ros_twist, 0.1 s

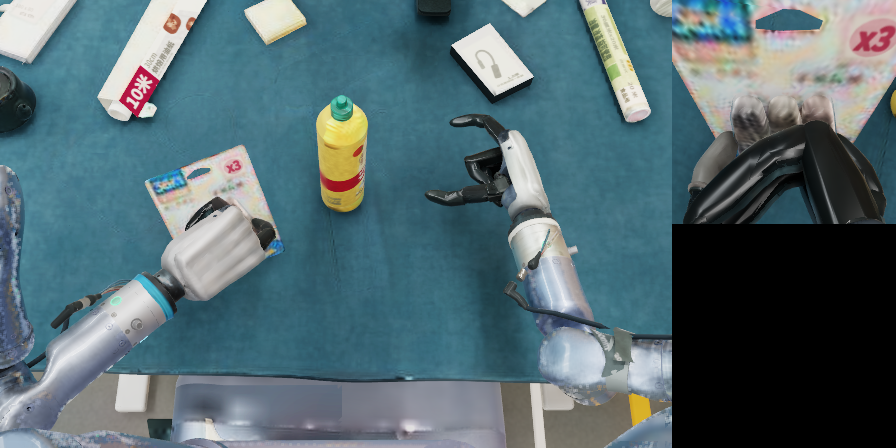R 413 -124 139, 29 96 -1, 96 -29 1, 97, tips -29 75 128, -37 159 129, -35 80 77, -48 80 63, -63 76 56. L 315 149 102, 46 15 -88, 41 -91 7, 72, tips 17 86 121, 32 147 133, 34 76 83, 44 79 65, 61 78 58. Camera 0 -19 849, 41 3 -91, 5 -100 -1

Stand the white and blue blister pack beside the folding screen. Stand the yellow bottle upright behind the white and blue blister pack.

right_twist: {linear: {x: 0.001, y: -0.163, z: 0.040}, angular: {x: -0.10, y: -0.01, z: -0.22}}
right_gripper: {position: 0.102}
right_thumb: {thumb_x: 0.000, thumb_y: 0.000, thumb_z: 0.000}
right_index: {index_x: 0.000, index_y: 0.000, index_z: 0.000}
right_middle: {middle_x: 0.000, middle_y: 0.000, middle_z: 0.000}
right_ring: {ring_x: 0.000, ring_y: 0.000, ring_z: 0.000}
right_little: {little_x: 0.000, little_y: 0.000, little_z: 0.000}
left_twist: {linear: {x: -0.006, y: -0.122, z: -0.008}, angular: {x: 0.09, y: -0.09, z: -0.37}}
left_gripper: {position: 0.050}
left_thumb: {thumb_x: 0.000, thumb_y: 0.000, thumb_z: 0.000}
left_index: {index_x: 0.000, index_y: 0.000, index_z: 0.000}
left_middle: {middle_x: 0.000, middle_y: 0.000, middle_z: 0.000}
left_ring: {ring_x: 0.000, ring_y: 0.000, ring_z: 0.000}
left_little: {little_x: 0.000, little_y: 0.000, little_z: 0.000}
